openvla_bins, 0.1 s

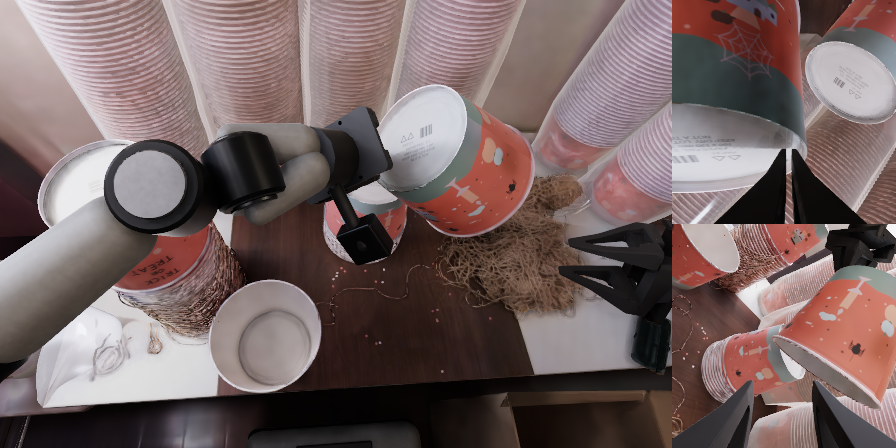R 280 40 424, -94 -15 30, -3 -86 -52, 37. L 45 -80 439, 52 -16 84, -78 31 54, 3. Camera 693, 4 -47 -88

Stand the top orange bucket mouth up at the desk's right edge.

128 128 128 128 128 128 110 129 134 128 129 141 121 2
